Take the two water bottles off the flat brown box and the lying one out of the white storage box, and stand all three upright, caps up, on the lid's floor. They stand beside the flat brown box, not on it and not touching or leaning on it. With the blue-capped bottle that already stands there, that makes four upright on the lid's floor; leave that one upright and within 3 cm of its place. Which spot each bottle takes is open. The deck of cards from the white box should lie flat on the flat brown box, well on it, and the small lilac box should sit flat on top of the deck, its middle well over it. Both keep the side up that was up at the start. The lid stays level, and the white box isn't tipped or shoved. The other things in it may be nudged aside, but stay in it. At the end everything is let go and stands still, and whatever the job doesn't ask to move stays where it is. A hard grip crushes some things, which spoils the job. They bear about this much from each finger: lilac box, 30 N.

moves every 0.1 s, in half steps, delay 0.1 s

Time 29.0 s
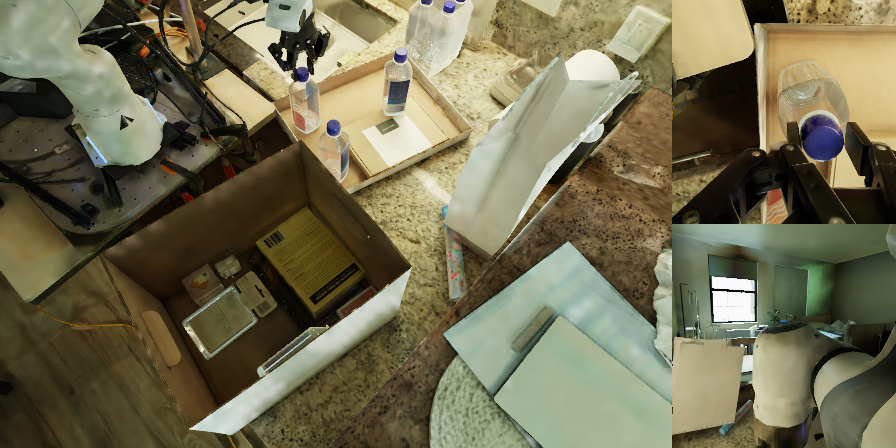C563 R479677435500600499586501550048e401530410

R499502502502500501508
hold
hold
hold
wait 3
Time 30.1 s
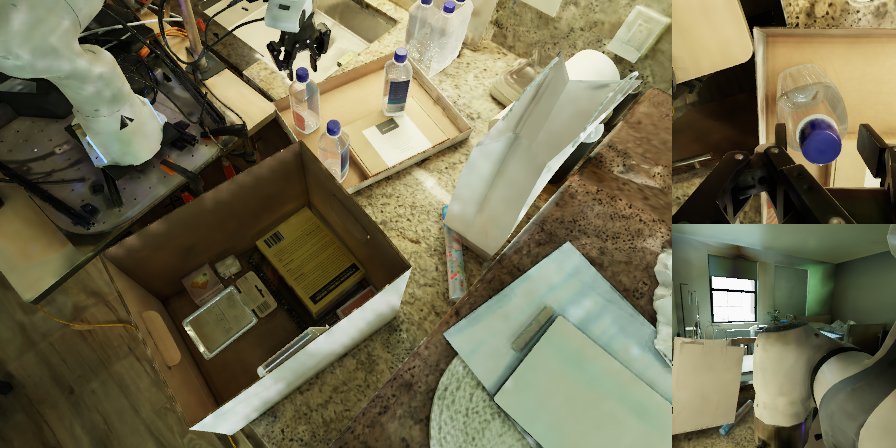C563 R479677436499600501587500550056e400529410

R534372501
R559390505
R578422507
R587458510
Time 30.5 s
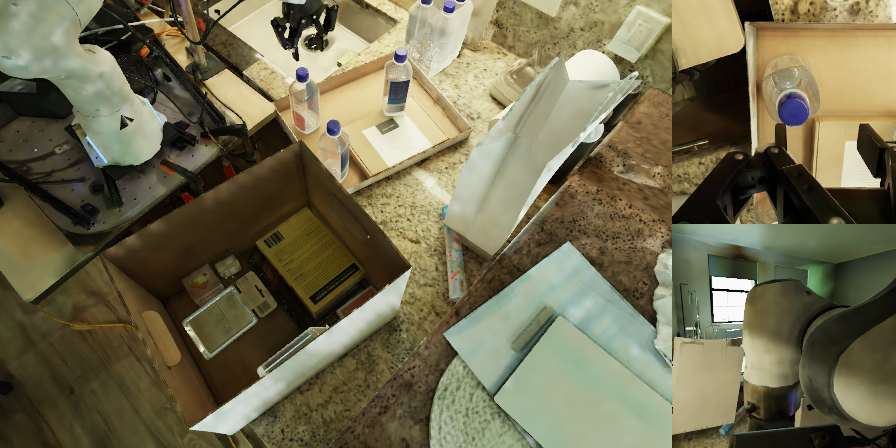C563 R486660438502600500587498550056e392528412

R569486502
R578504500497502508500
R588512502497504508500
R601514506497504508500
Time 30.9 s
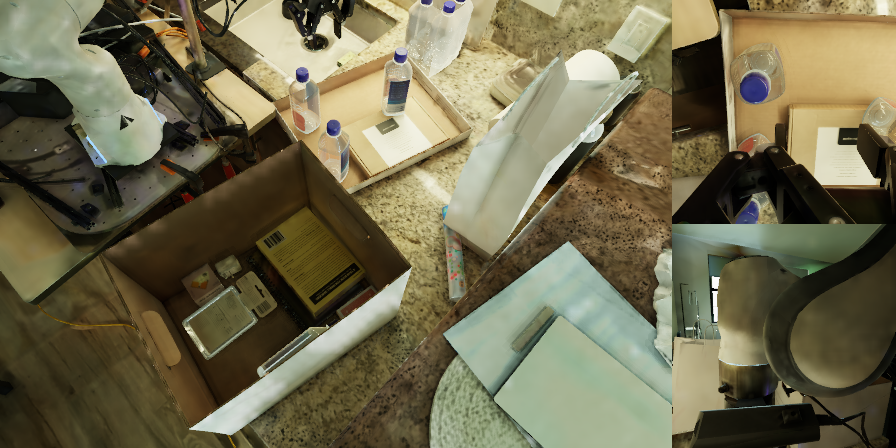C563 R496657439503600500585498552056e397529411

R584514507500504506500
R590514507500506506500
R596514504498506506500
R606510505498506506500
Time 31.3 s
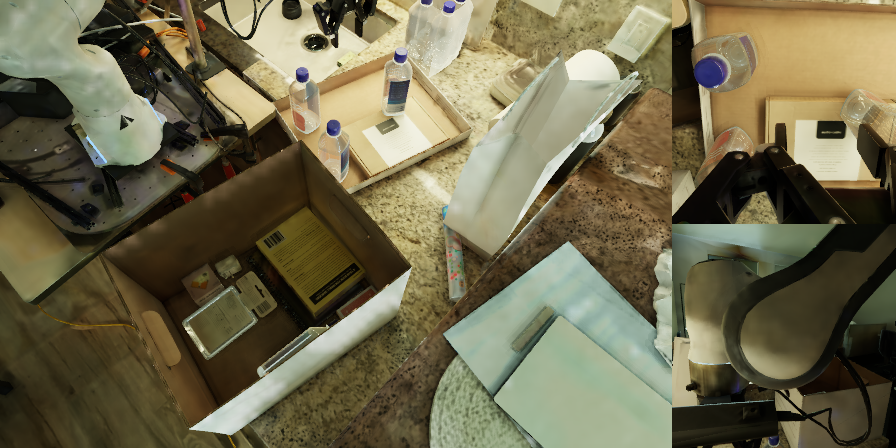C563 R507658441502600500585498552056e409532407

R587510503498504506500
R587514505498504506500
R585514505496504505500
R582512506496504505500
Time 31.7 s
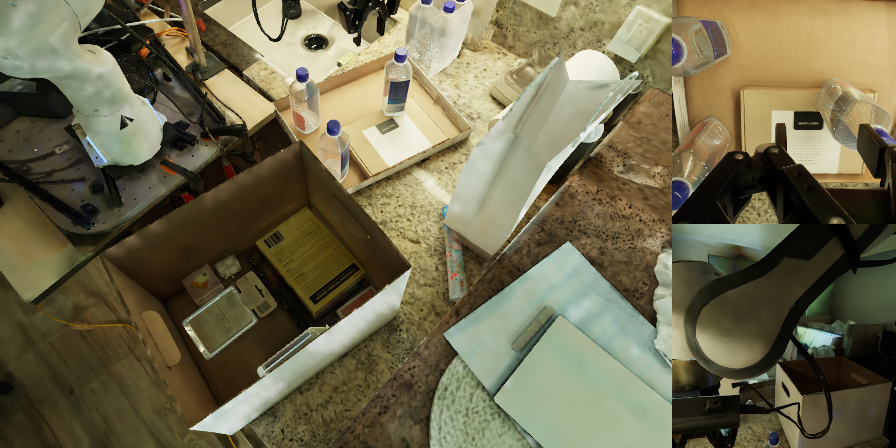C563 R517658442501600501585498552056e418535404

R577512504497506503500
R569512502497506503500
R550512495495506503500
R542512493495504503500
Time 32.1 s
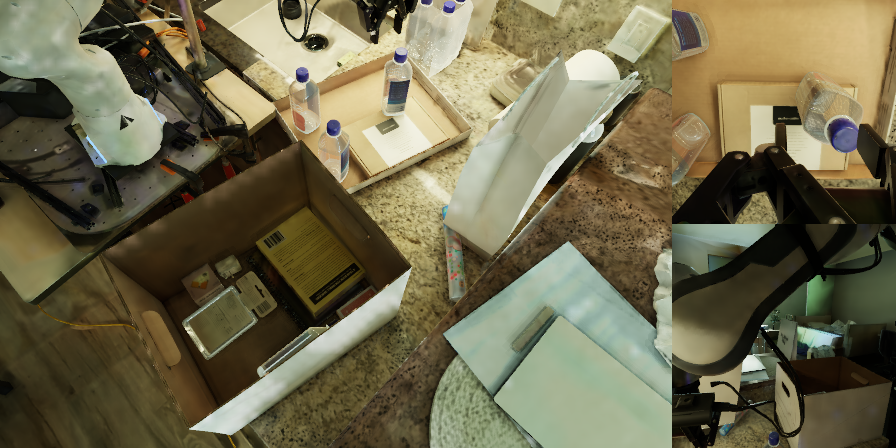C563 R526658444501600502585498552056e426539402

R539510492495504503500
R537508491495504503500
R537508491495506503500
R535508490493506502500
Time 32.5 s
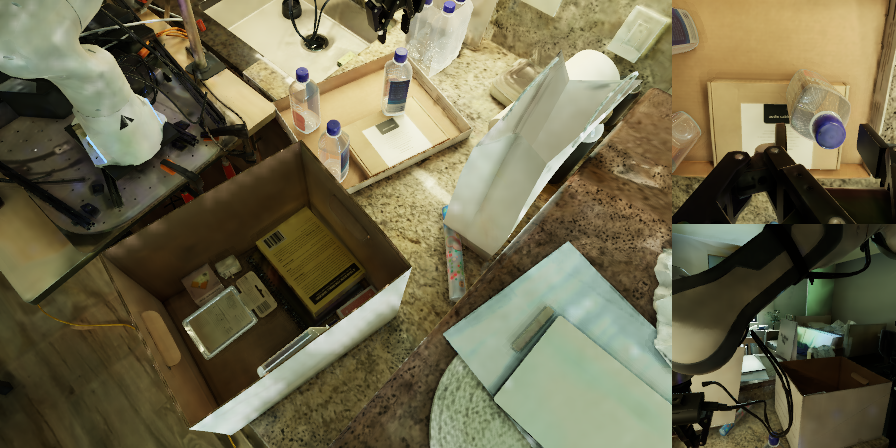C563 R529659445501600502585498552056e429541402

R535510490493506502500
R533510490493504502500
R529510489495504503500
R523508487495506503500
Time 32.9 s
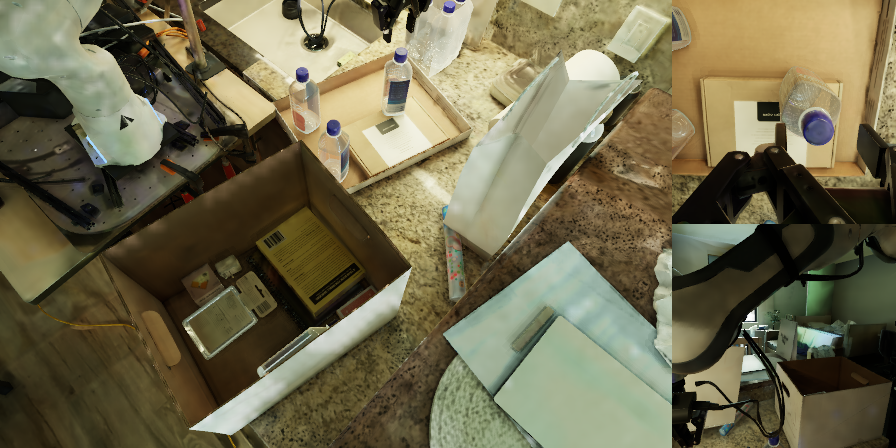C563 R532659445501600502585498552056e432543402

R520508485493506502500
R515508486493504502500
R513508485493504502500
R513508485493504502500
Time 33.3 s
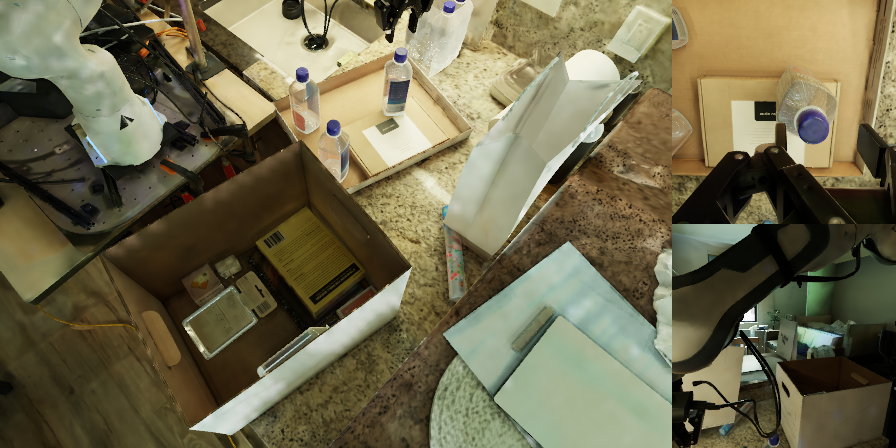C563 R533659445500600502586499552056e433544402

R513508487496504501500
R509506492
R505504497
hold
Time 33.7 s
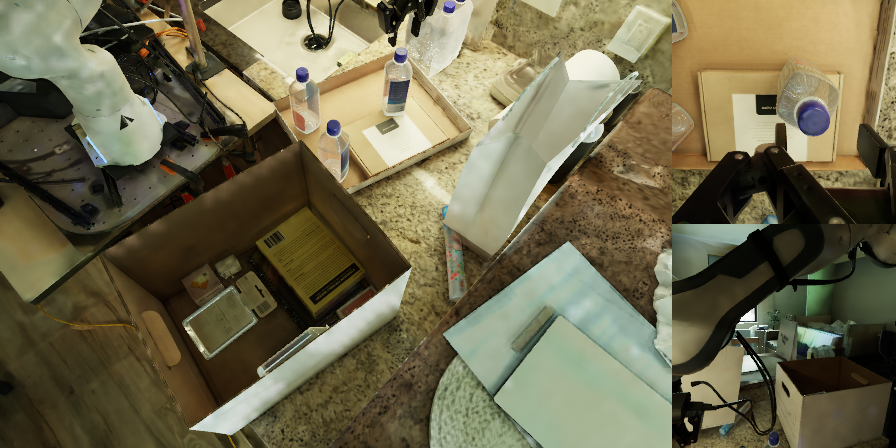C563 R535660443500600500586500550056e434545401

hold
R497496501
R498496499
R496498499
R496498499
R496498499
R496498499
R496498499
R496498499
R496498499
R496498499
R496498499
R496498499
R496498499
R496498499
hold
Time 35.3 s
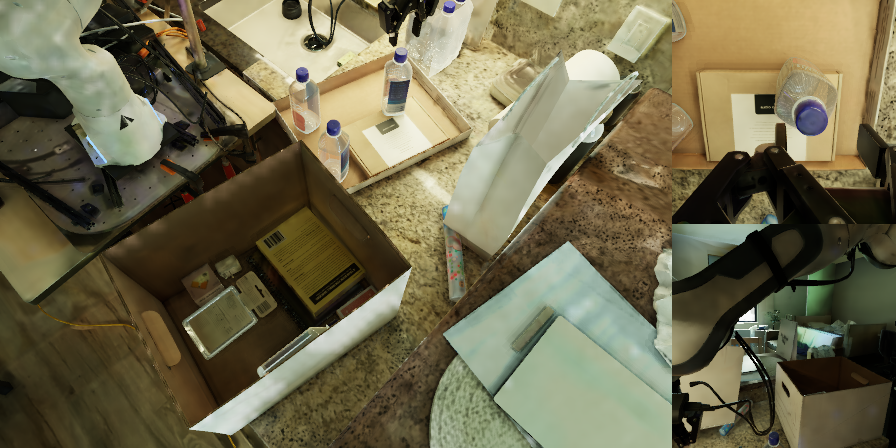C563 R535660444500600499586500550056e435545401

hold
hold
hold
hold
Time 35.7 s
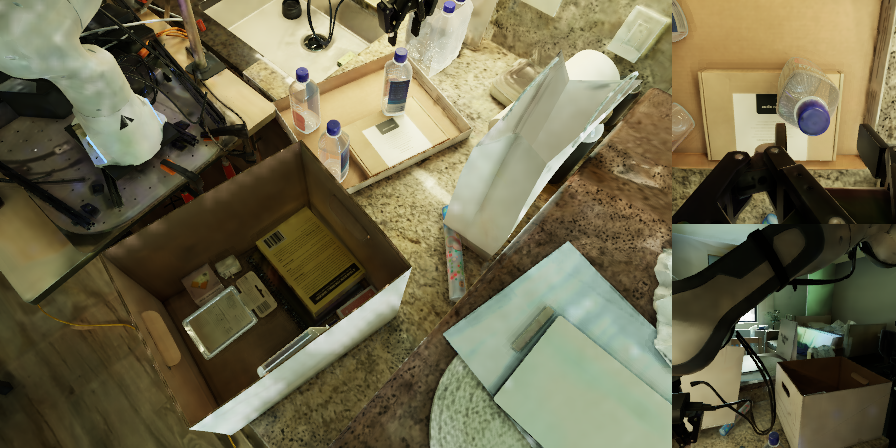C563 R534660444500600499586501550056e434545401

hold
R501520498
R499538496
R501552496
R508562501
R513564504
R516562508
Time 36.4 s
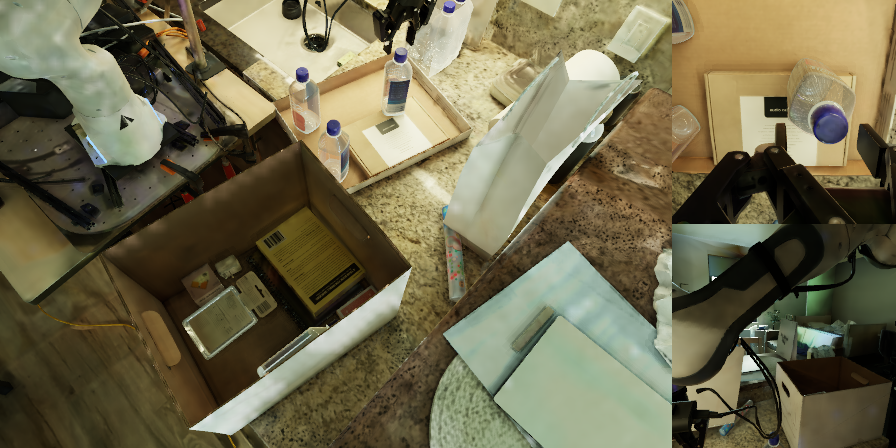C563 R532665442498600499586502550056e435545401

R518548510
R520532511
R520516511
R520508511
